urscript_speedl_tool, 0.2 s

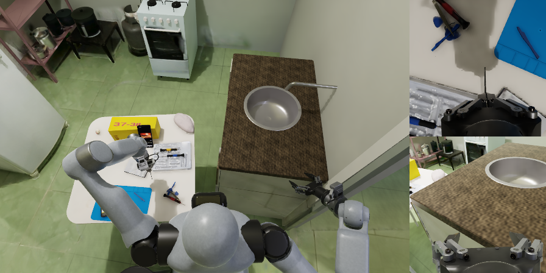R 426 1075 421, -37 58 73, 90 1 44, 90. L -332 1242 527, 0 100 0, -94 0 -35, 2. Camera 1317, -1 85 52, 100 2 0

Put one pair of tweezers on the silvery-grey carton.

speedl(in_tool([0.000, 0.000, 0.000, 0.00, 0.00, 0.00]), a=5) # right
rq_move(0) # right
speedl(in_tool([-0.102, 0.068, -0.001, 0.02, 0.01, -0.66]), a=5) # left
rq_move(255) # left
